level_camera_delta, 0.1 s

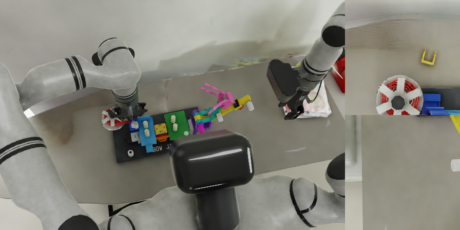R 326 737 415, 1 100 0, -22 0 98, 37. L -117 755 403, -4 99 17, 98 0 22, 13. Camera 870, 0 88 48, 100 0 0

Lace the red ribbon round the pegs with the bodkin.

R500500500500500500499 L511500502500500500487
